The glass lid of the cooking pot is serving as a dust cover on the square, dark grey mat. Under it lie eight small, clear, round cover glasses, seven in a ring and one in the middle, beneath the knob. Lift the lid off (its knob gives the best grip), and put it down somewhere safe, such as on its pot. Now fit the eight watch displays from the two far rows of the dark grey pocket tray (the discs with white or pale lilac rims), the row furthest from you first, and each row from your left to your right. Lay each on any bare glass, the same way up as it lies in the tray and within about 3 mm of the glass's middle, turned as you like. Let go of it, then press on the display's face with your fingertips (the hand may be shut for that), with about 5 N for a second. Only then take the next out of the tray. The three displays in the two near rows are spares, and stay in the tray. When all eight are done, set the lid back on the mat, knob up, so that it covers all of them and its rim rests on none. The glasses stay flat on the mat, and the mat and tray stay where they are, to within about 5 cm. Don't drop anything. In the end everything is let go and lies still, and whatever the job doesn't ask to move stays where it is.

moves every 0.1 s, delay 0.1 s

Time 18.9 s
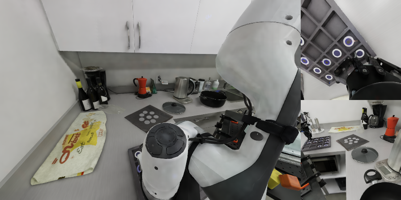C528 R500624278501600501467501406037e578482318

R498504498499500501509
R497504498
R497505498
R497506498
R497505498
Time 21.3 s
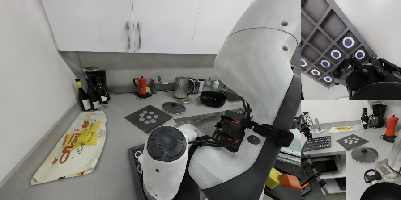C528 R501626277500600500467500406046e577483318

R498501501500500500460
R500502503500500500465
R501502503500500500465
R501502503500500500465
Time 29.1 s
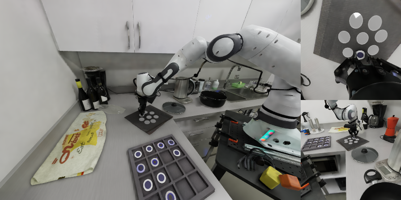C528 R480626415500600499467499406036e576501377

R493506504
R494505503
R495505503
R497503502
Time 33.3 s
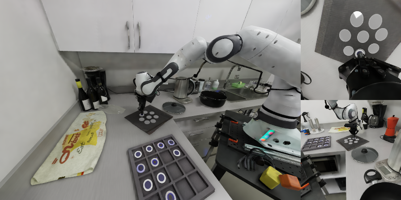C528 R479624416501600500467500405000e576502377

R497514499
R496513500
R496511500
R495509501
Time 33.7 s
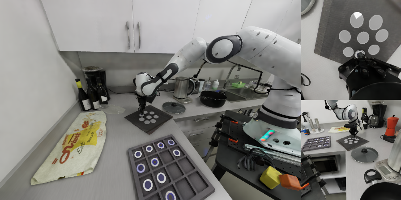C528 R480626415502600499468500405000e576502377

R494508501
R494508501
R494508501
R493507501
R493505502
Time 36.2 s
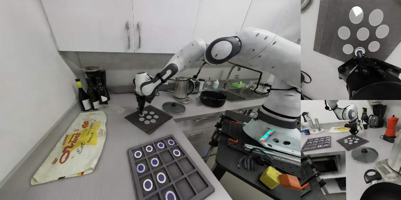C528 R476623415498600501467500406013e575501376

R522463420499500498524
R527474405499500497515
R532482399499499497505
R535484402
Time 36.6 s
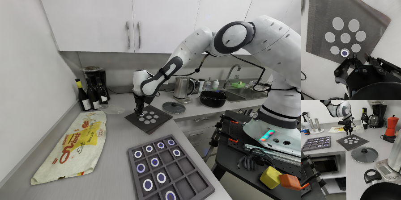C528 R475618395498600500466499406037e575492369

R535484406
R535482409
R534481411
R533481411
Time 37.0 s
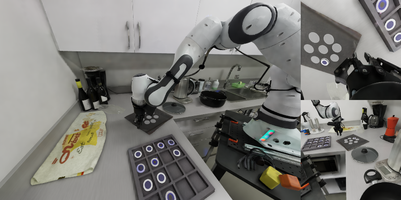C528 R479618362499600499467499406037e575484357

R532481412
R531482413
R530483414
R529483415
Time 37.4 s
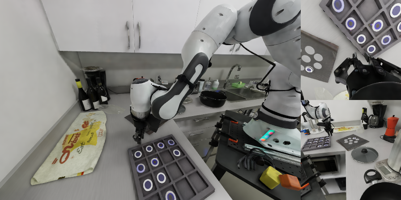C528 R483618337499600499467498406037e575480347

R528484416
R526484420
R525485424
R523492441
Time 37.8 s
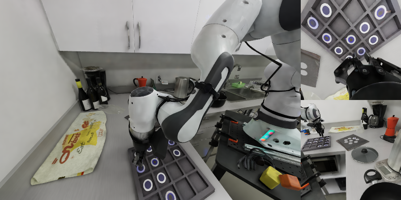C528 R487618309499600498467498406037e576479335

R520498455
R516505476
R513511491
R509512501
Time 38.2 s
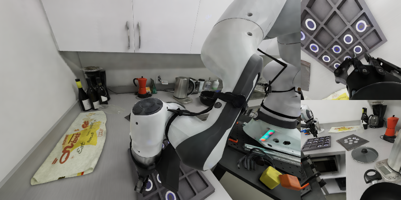C528 R492620292500600499467499406037e576480328

R507511505
R505506505
R504502504
R504497503
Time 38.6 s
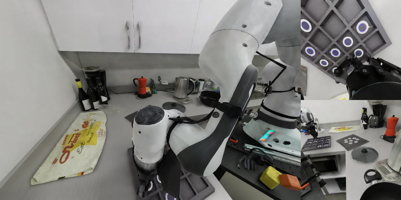C528 R493625293500600499467499406037e575483327

R504494503
R504493503
R504492503
R504492503
R504492503
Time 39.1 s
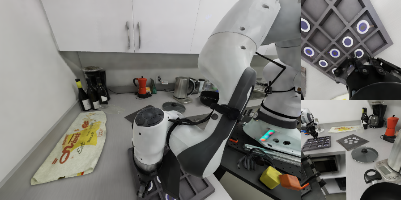C528 R493625293500600499467499406037e574483327

R504492503
R504493503
R505493503
R506495503
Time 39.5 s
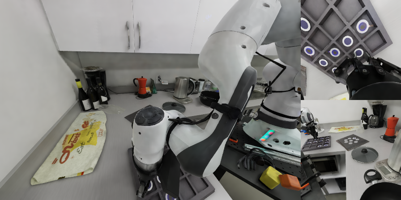C528 R492624293499600499467499406037e575483327

R506496503
R506499502
R504500501
R502501501
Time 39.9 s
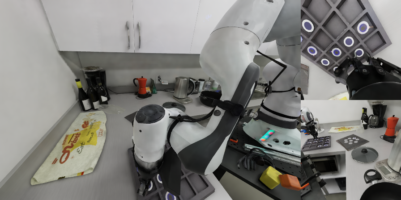C528 R493623293500600499467500406037e575481327

R501502500
hold
hold
hold
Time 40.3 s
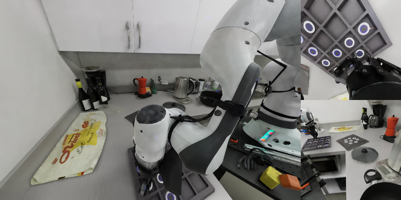C528 R494623294500600500467500406037e575481327

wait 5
R495504499500501500500
R492508498
R492509498
R492511498
R494510498
R495508498
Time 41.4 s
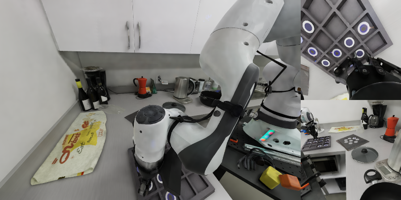C528 R494624294501600500467500406037e575482327

R495507498
R494506498
R494506498
R494506498
R495506498500501501511
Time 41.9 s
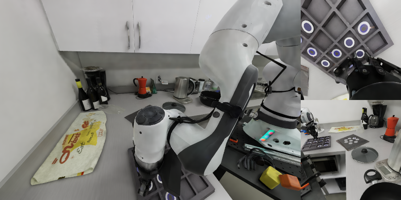C528 R493625294500600500466500406037e575483327

R496505499500501500511
R497504499500500500509
R498503499
R500504499
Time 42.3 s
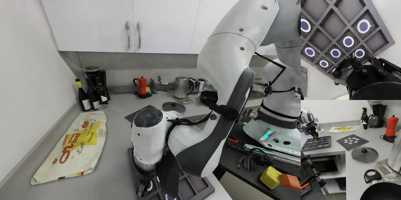C528 R492626294500600499466500406048e574484327

R500505499
R500505499
R500505499
R500505499
R500505499
R500505499
R500504499
R500504499
R500504499
R500503499
R500503499
R500503499
R500503499
R500503499
R500502499
R499502499
R500502499
R500502499
R500502499
R500502499
R500502499500500501460
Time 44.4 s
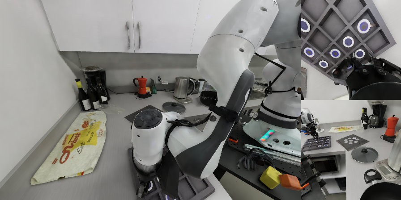C528 R493627294501600500466500406048e574484327

R500502499500500501460
R500503500500500501460
R502504505500501500465
R502504505500501500465
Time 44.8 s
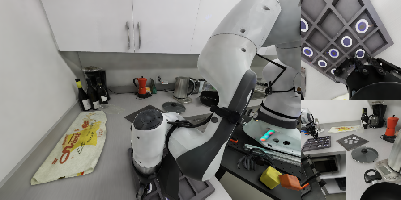C528 R492626292500600500467500406036e574485326

R502504505500501500465
R502504505
R502504505
R502504505
R502504505
R504497506
R507491507
R508478507
R508465507
R507457527500497500490
R506450547500494500490
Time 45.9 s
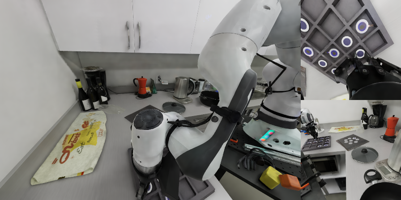C528 R492625293500600500466500406036e574483327

R505456573500489499490
R507466591500485499490
R509476599500483498490
R511482598499482498490
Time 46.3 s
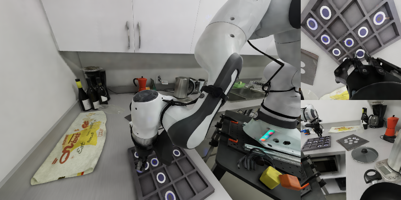C528 R488618313499600501475501403036e576478336

R510484593498481499490
R508484589498480499490
R506484587498480500490
R505484586498480500490
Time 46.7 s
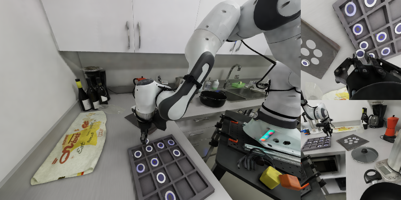C528 R488618344500600501491501400036e577477351

R502485586498480500490
R499485586498481500490
R496487587498481499490
R494490587498481499490
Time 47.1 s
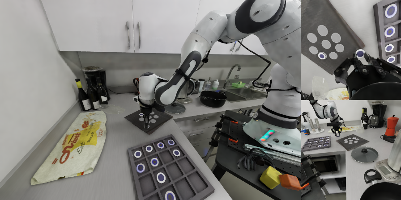C528 R489616376500600501510501401036e580478365

R492492587498480500490
R490494588498480500490
R489494586498481500490
R488494585498481500490
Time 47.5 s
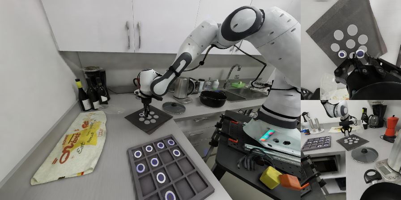C528 R488616404501600502527502404036e582485377

R487499568497484501490
R487505552497486501490
R488511531497491501490
R489515517498494501490
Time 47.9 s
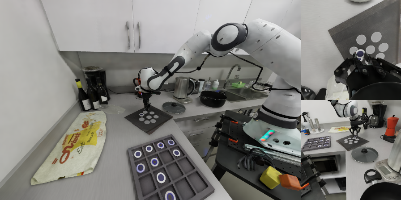C528 R487619424501600501539501408035e582494385

R491512507498496501490
R492508503498496501490
R493502501498497501490
R494497501499497501490
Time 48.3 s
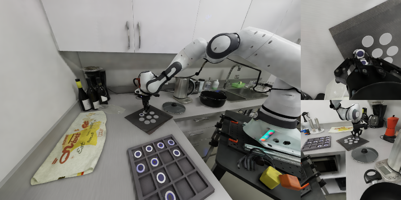C528 R486625425501600501540500409035e581501386

R494493500
R495490499
R495488499
R496488499
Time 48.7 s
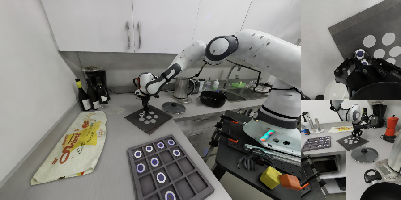C528 R485627426501600501541500409036e581503386

R496488499
R497488499
R498489499
R500491499
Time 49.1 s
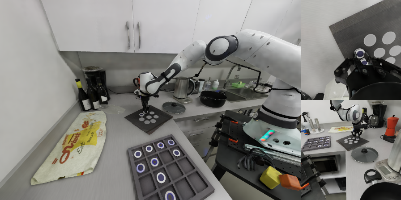C528 R484626425500600501542501409036e581503386

R502493500
R504495500
R504496500
R503498499
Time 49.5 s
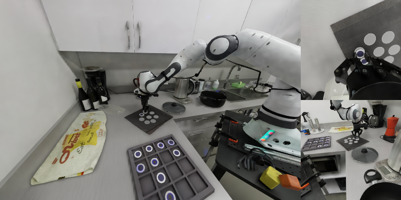C528 R484624426500600500543500410036e581502387

R503499498
R503500497
R503500497
R502500498
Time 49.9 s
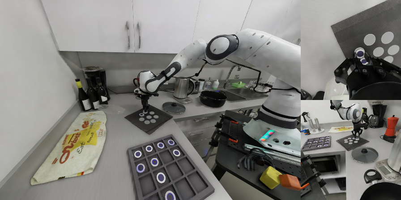C528 R484624426500600500543500410036e581502387

hold
hold
hold
hold
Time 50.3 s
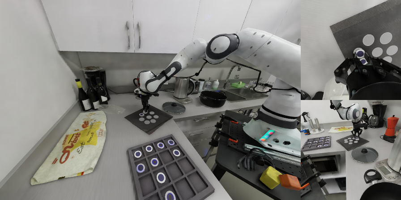C528 R485624425501600500543499410036e581501387

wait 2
R496503501
R494505502
R494507502
R494508502
R495510502
R495512502
R495512501
R495512502
R495511502
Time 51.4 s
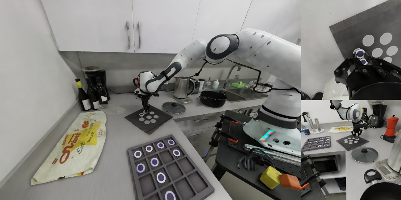C528 R485625425501600499543499410036e581502387

R494509503
R494509503
R494508503
R493508503
R494507503
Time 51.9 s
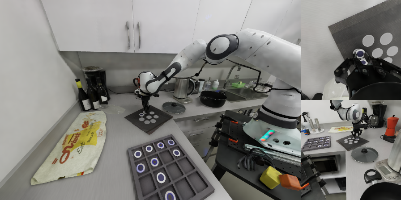C528 R485626425501600499543499410036e581502387

R494506503
R495503503
R496501502
R497499501
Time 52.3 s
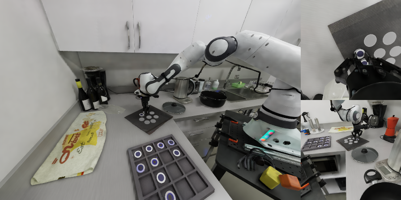C528 R484627425500600499543499410036e581504387

hold
hold
R502500499
R503500499
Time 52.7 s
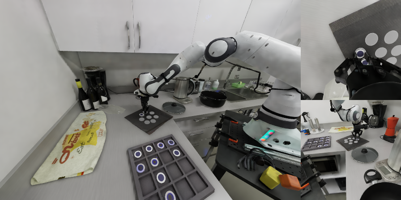C528 R483627426500600500543500410036e581505387

R503500499
R503500499
R503500499
R503500499
R503500499
R502500499
R502500499
R502500499
R502500499
R502500499
R502499499
R502499499
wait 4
R501499499499501500514
R500499499499501500514
R500499500500500500514
R499498500500500501508
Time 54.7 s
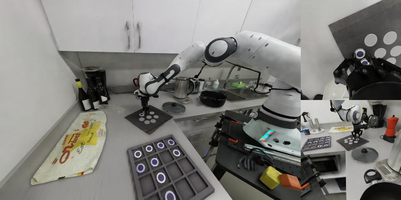C528 R484628425501600500543499410046e581505387

R497495500
R497492501
R497490501
R498488500
R499489500500500501460
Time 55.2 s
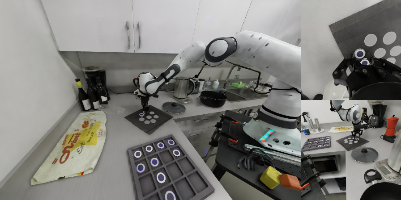C528 R484627426501600500543500410050e581504387

R501490500499500501460
R501493500499500501460
R501496499499500501464
R500500498499500501474
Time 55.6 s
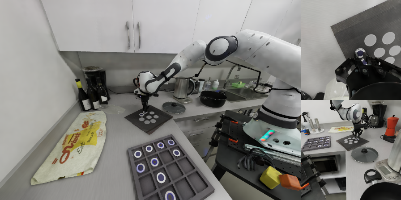C528 R484625426501600500542500409022e581503387

R499503497499500501484
R498504497499500501494
R497505498
R496507499
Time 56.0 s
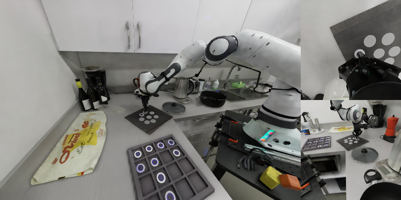C528 R485626426501600500542499409000e581503387

R496508499
R495508500
R495507500
R494506500
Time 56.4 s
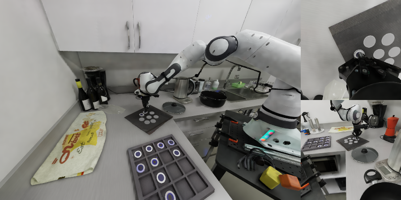C528 R486627426502600499542499409001e581503387

R494506500
R494506500
R494506500
R494506500
R494506500
R494505501
R494505501
R494505501
R494505501
R494505501
R494505501
R494505501
R496499500
R498493499
R499484498
R500475498
R501461489500501501536
R503450480500502500536
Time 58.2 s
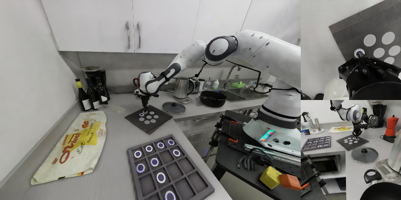C528 R484625425500600499542499409002e581502387

R505455454501507500533
R509466431501511499524
R512478414501514498515
R513486405501515498505
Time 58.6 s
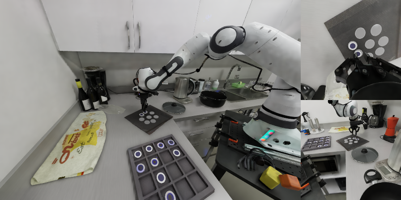C528 R481617410498600498533499406037e581493382

R514488406502516498500
R515488412503516498500
R515486416503516498500
R514485419503517499500
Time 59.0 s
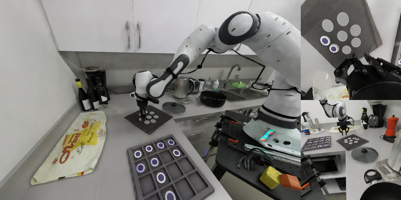C528 R481617383500600497520497402037e579486372

R513485419503517499500
R512486420503517500500
R511486420503517500500
R509487420503517500500
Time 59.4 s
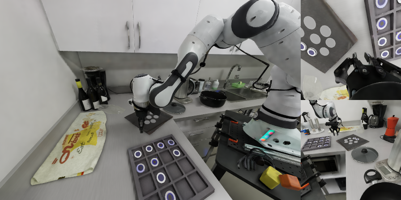C528 R482617356500600497503497400037e577482360

R508487420503516500500
R507487420503516500500
R506488426503517500500
R505489433503517500500
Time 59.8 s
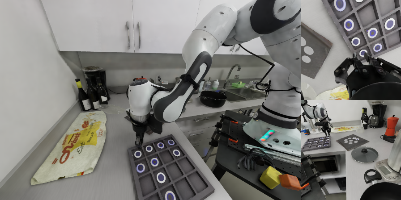C528 R483617329501600497487497401037e575480347

R504495450503513501500
R502502465503509501500
R501508482502505501500
R500513493502503501500
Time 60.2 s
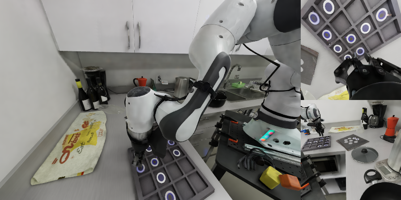C528 R486618310501600499474499403037e574481338

R498515500
R497513503
R496509502
R495505502
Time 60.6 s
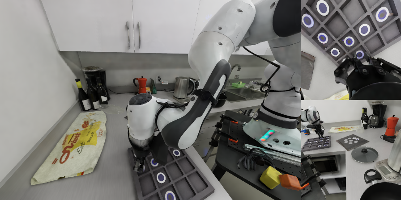C528 R487623309501600499472499404037e573483336

R495501501
R495498501
R495496501
R495496501
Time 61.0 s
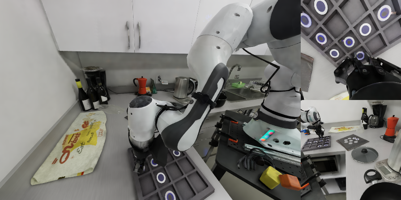C528 R487624309501600498472499404037e573484336

R495496501
R496496501
R498497501
R499498501
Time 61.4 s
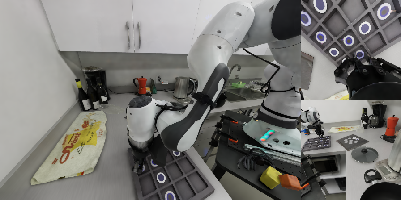C528 R486624309500600499472499404037e573484335

R500499502
R501499502
R501499502
R501499501
R501499501
R501499501
R501499501
